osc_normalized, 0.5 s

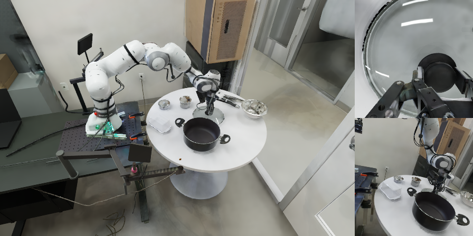R 708 84 48, -1 0 -100, 10 100 -1, 45. Camera 214 -983 1022, 17 72 -67, 97 -22 0

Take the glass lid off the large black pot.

[-0.002, 0.000, 0.000, 0.000, 0.000, 0.000, 0.86]
